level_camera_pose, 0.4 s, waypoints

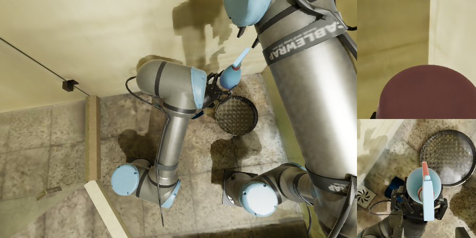R 179 421 349, 0 100 -1, 70 -1 -71, 50. L 187 663 350, 77 -42 49, -54 0 84, 81. Camera 1059, -6 97 25, 100 6 0
R545605337500600499570499429050 L547666337577458549446500584081

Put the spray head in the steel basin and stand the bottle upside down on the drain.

R547618337500600499570500429050 L547666337577458549446500584042
